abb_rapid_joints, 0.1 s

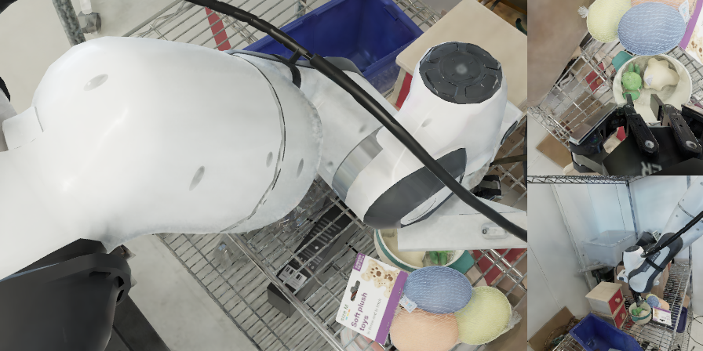R joints -11 45 2 -94 -9 150 -54, 721 -118 91, 17 -8 -98, -77 61 -18, 32. Camera 328 -250 885, 27 36 -89, 79 -61 0
MoveAbsJ [-10.8,45.4,2.3,-94.4,-9.1,149.8,-53.7], vmax, fine, tool0;
g_MoveTo 32.5;

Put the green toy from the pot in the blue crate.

MoveAbsJ [-11.3,50.1,1.4,-94.6,-12.9,159.6,-58.1], vmax, fine, tool0;
g_MoveTo 33.0;
